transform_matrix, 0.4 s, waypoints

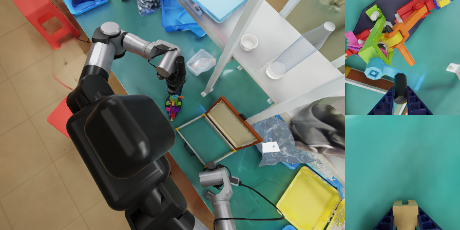R 263 -380 21, 25 -32 -91, -78 -62 0, 26. L 341 140 175, 5 -16 -99, 94 33 0, 16. Camera 118 -109 1044, 13 19 -97, 81 -58 0
right matrix: 0.568 -0.783 0.255 0.263 -0.715 -0.622 -0.319 -0.380 0.408 -0.001 -0.913 0.021; gripper: 0.026
left matrix: -0.326 0.944 0.055 0.341 0.930 0.331 -0.163 0.140 -0.172 -0.002 -0.985 0.175; gripper: 0.016

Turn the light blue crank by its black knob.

right matrix: 0.568 -0.783 0.254 0.263 -0.715 -0.622 -0.319 -0.380 0.408 -0.001 -0.913 0.021; gripper: 0.000
left matrix: -0.320 0.946 0.055 0.318 0.932 0.324 -0.163 0.114 -0.172 -0.001 -0.985 0.175; gripper: 0.012
